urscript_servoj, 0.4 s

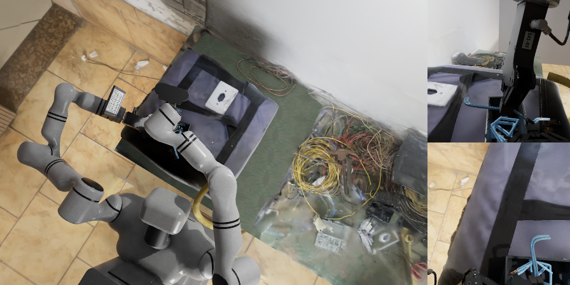R joints 126 101 -127 -36 -86 -90 -122, 322 165 435, 15 18 -97, 24 -96 -14, 3. L joints -9 -71 81 80 55 93 -101, 287 189 416, 15 -88 -45, -99 -17 1, 1. Camera 124 -112 1520, 19 11 -98, 46 -89 -1
servoj([2.1905, 1.7543, -2.2154, -0.6253, -1.4978, -1.5663, -2.1211]) # right
rq_move(242) # right
servoj([-0.1608, -1.2424, 1.4107, 1.4002, 0.9657, 1.6220, -1.7569]) # left
rq_move(249) # left

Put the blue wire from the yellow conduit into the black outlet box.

servoj([2.1801, 1.7812, -2.2197, -0.6160, -1.5047, -1.5467, -2.1243]) # right
rq_move(255) # right
rq_move(255) # left
